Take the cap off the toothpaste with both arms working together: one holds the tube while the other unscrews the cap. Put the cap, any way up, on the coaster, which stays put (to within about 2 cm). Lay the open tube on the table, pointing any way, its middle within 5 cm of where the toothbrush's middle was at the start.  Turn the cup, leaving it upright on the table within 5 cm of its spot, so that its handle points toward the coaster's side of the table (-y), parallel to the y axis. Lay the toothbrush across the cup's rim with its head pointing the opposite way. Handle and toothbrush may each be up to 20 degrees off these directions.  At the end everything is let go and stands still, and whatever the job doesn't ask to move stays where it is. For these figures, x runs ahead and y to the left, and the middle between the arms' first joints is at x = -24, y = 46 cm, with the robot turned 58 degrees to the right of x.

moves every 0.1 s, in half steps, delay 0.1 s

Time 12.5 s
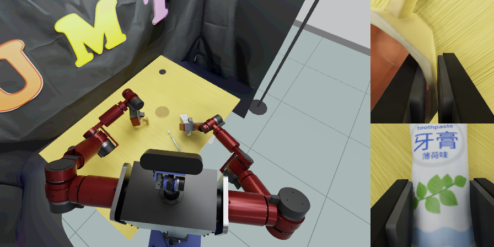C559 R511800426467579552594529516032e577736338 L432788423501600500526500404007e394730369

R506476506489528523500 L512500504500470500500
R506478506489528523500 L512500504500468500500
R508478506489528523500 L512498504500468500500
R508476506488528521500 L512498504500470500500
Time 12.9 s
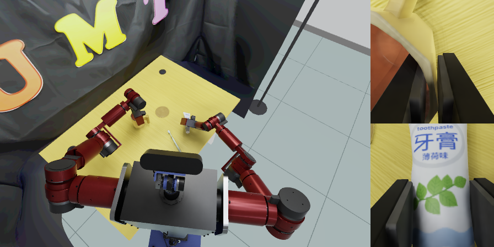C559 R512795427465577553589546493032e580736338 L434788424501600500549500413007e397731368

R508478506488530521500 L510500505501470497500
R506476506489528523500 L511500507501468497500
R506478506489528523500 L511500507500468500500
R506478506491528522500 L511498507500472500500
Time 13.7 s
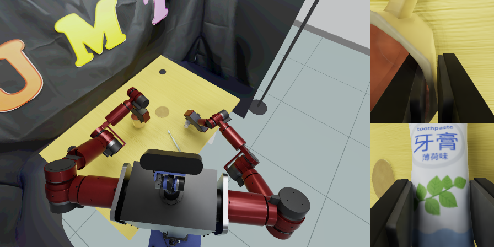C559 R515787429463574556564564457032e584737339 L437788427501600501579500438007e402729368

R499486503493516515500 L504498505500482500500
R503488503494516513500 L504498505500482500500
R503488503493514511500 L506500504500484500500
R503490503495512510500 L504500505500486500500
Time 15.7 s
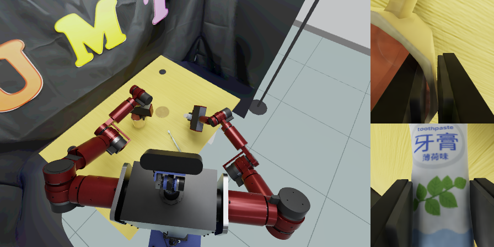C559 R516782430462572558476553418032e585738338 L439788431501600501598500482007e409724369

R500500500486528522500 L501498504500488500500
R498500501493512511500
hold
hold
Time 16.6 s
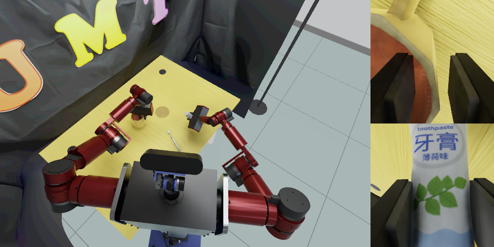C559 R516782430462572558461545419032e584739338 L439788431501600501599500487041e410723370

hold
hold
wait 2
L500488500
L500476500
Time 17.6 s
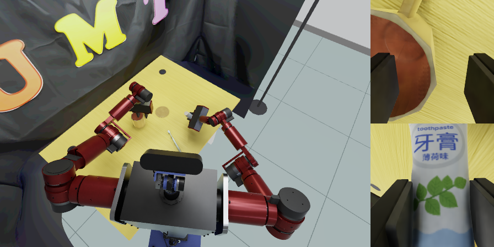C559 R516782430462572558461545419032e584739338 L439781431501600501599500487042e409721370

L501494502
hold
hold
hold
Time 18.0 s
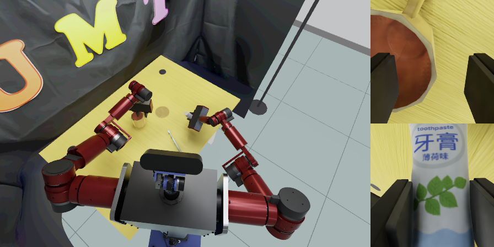C559 R516782430462572558461545419032e584739338 L439780431500600501599500487042e410720370

L507500502502504499500e500502500
L524496507506516498500e504502499
L546488511511532494500e510500499
L570482513516546492500e514498497
L591476512521556493500e518494498
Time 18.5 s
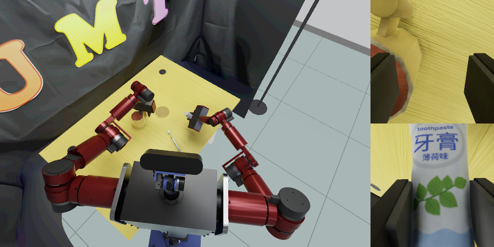C559 R516782430462572558461545419032e584739338 L447778433504600507595498470042e411720370

L606472507523564492500e525490498
L619466500525570493500e527490497
L626462491527572493500e528490496
L627460482530572494500e528492494
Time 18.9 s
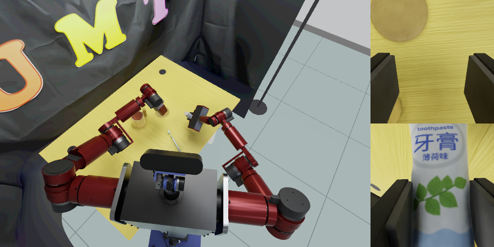C559 R516782430462572558461545419032e584739338 L474771434520596521563504423042e416719369

L622462474528570496500e526492495
L617464465526566495500e526490495
L603466461524558496500e521494495
L583472464522548496500e517496494
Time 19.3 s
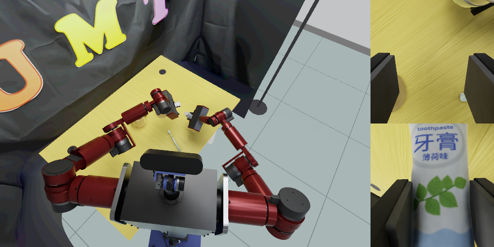C559 R516782430462572558461545419032e584739338 L499763427535590527520521404042e421717368

L561480470516534497500e511498496
L536490481508520499500e508498497
L514496493504508501500e504498499
hold
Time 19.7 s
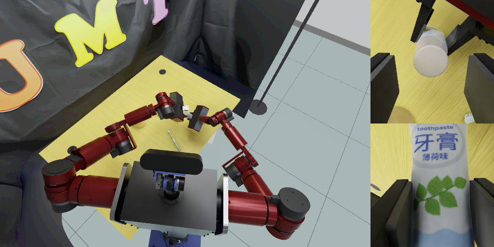C559 R516782430462572558461545419032e584739338 L507760423541587527503528404042e423716368

hold
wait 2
L501506502506514504500
L503510503513530508500
L504510505517532511500
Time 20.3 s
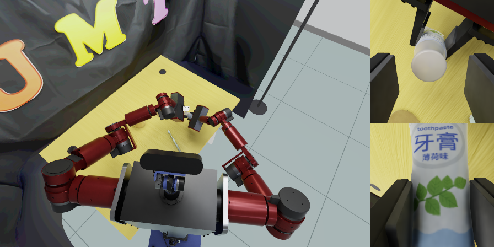C559 R516782430462572558461545419032e584739338 L508761423542587527491533406042e424716368

L504512505515530512500e516512490
L503506503508518506500e519516487
L508506497506516504500
L504508501511524507500
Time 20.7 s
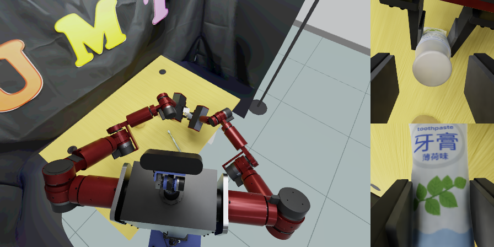C559 R516782430462572558461545419032e584739338 L508763424541587527473540412042e426717367

L505506502511522507500
L501508504509518507500
L503506501508518506500e510508492
L503504501508518506500e510510492
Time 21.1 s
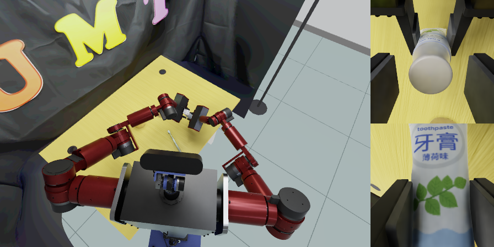C559 R516782430462572558461545419032e584739338 L509764425540587528460544420042e426717366

L506506498506514504500
L504504501503508501500
L503504501
L503504501
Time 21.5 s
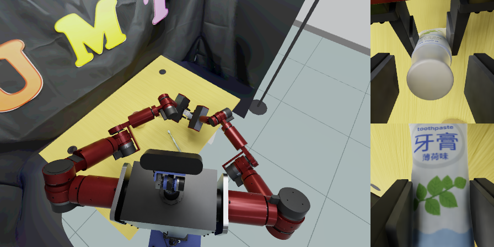C559 R516782430462572558461545419032e584739338 L509766425541587527452546425042e427718366

L503504501
L503502501
L503502501
L504502499
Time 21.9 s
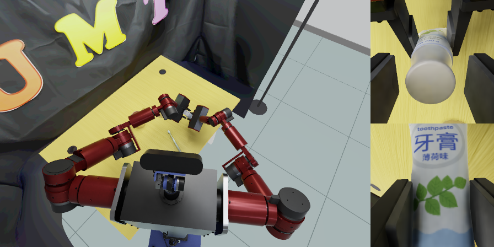C559 R516782430462572558461545419032e584739338 L510766426541587527452546425042e428717365

L504502499
L503504501
L503504501
L503504501
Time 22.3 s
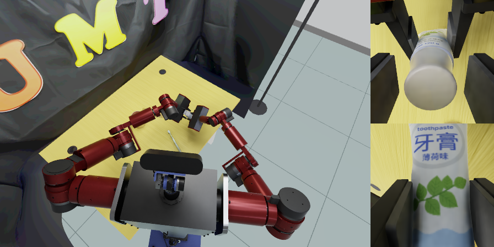C559 R516782430462572558461545419032e584739338 L510767426541587527452546425042e428717365

hold
hold
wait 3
L500500500500500500495
L500500500500500500495
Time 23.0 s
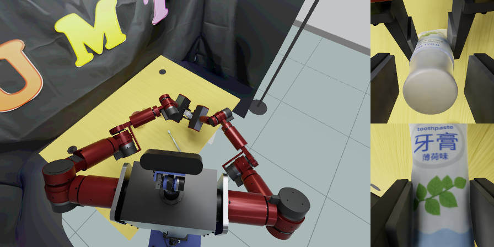C559 R516782430462572558461545419032e584739338 L510768426541587527452546425041e429717365

L500500500500500500491
L500500500500500500491
L500500500500500500491
L500500500500500500491
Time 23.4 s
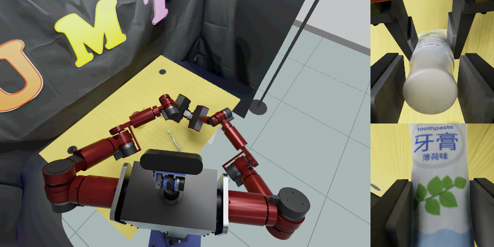C559 R516782430462572558461545419032e584739338 L510768426541587527452546425029e429717365

L500500500500500500491
L500500500500500500495
L500500500500500500495
L500500500483464489495
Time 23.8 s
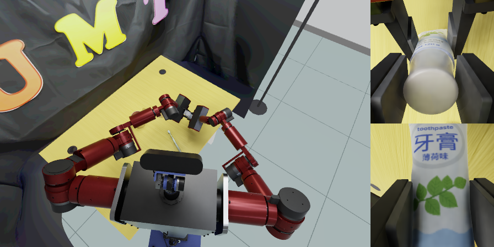C559 R516782430462572558461545419032e584739338 L510768426541587527452546425029e429717365

L500500500467430478506
L502502499463424475500
L502502499463424475500
L502500499463422475500
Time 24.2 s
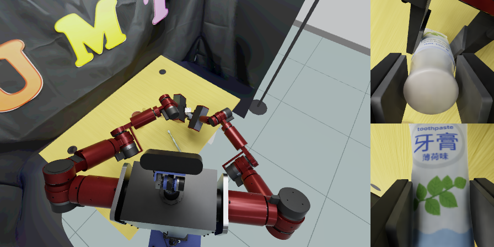C559 R516782430462572558461544419032e584738338 L510767426541587527501529404029e430719363

L502500499463422475500
L501500497472444482500e500498500
L499500498481462488500e494494506
L496498501484468491500
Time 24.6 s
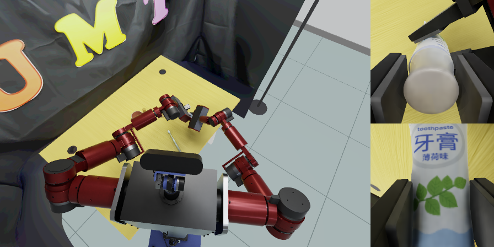C559 R516782430462572558461545419032e584739338 L511767426541587527553501416029e432720362

L498498501484468491500
L500498500485466488500
L500498500485466488500
L499500498483468489500
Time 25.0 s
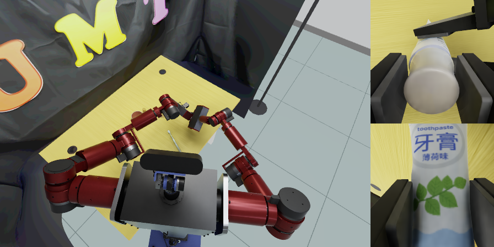C559 R516782430462572558461544419032e584738338 L510767426542587527572487432029e432720362

L500500500483468489500e496496506
L500500500484466491500e492496507
L496498501486466490500
L498498501485468488500
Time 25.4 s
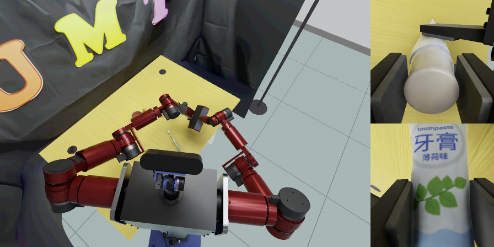C559 R516782430462572558461544419032e584739338 L510766426542587527585473455029e432720362

L498500501483468489500
L500500500473444484500
L500500500464422477500
L496490495479456484500e491504505
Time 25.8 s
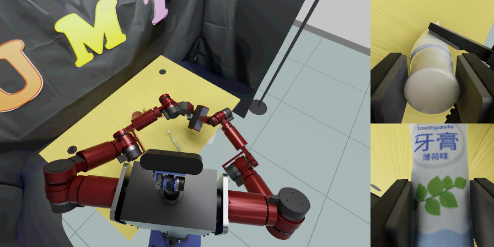C559 R516782430462572558461544419032e584739338 L510766426542587528591459492029e433721361

L491480493495492498500e477502514
L485476495
L485476501
L483480506
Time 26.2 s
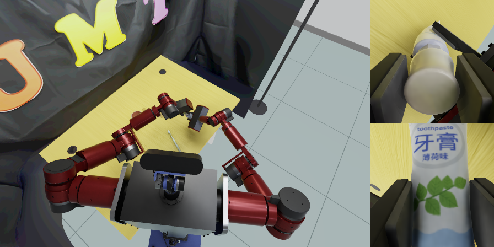C559 R516782430462572558462545419032e584739338 L508762424541587527590456505029e431721362

L482480509
L489488506e482496510
L497498503e486498509
L495500504
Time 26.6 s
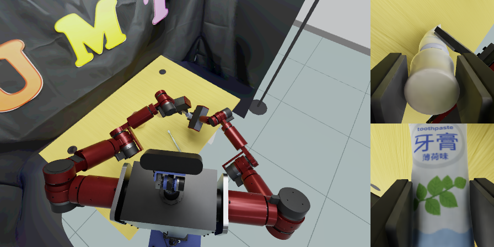C559 R516782430462572558462545419032e584739338 L506759425541587527590456505029e429720364

hold
hold
hold
L488522515503500503500e492506503
L459572551511498513500e483512506
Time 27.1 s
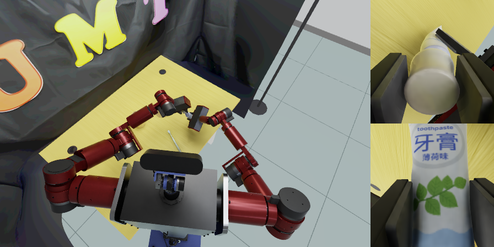C559 R516782430462572558461545419032e584739338 L505760426541587528590456504029e428720364

L411630589520494527500e471516508
L366658607526496537500e464520511
L337656604526502544500e463518509
L343624585520504539500e470514506
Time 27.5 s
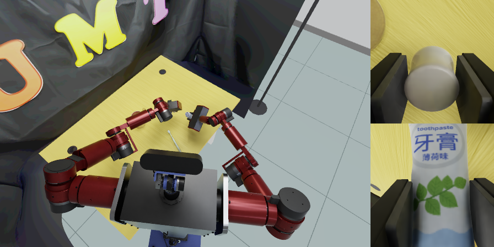C559 R516782430462572558461545419032e584739338 L480790448519587545598479499029e422724366

L394572548511502526500e480510505
L455528516505500509500e488506502
L490506501
L496502501
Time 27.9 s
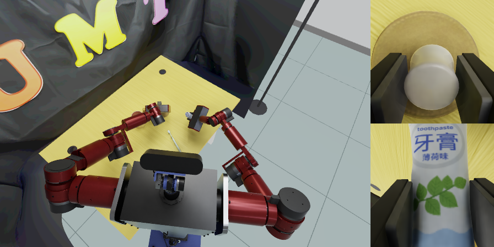C559 R516782430462572558461545419032e584739338 L467799454511586550599489497029e418725367

hold
hold
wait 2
R500500500518466472500 L500504500
R500500500536434445500 L501506497
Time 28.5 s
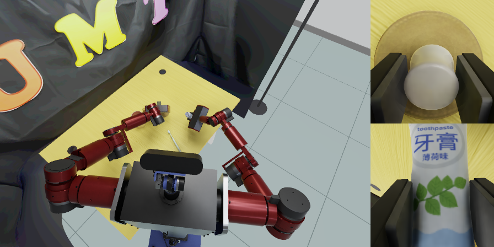C559 R516782430462572558468548418032e584738338 L467800454511586550599489497029e418726367

R502500499538426440500 L501506497
R502500499537428442500 L500508500e516508490
R505500502522460467500 L500504500e515510488
R504502501519464470500 L506506494
